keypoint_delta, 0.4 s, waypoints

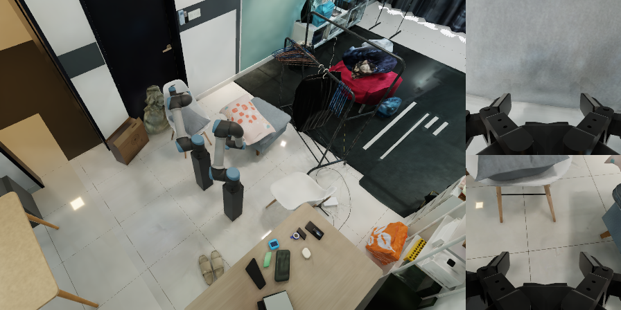R -129 2119 1822, -34 79 51, 83 0 55, 85. L -649 2208 2322, 7 100 -6, -61 0 -79, 85. Camera 2728, 0 80 60, 100 0 0

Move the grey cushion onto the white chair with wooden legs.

R488511518502503492500503496 L510508492503500504497500496
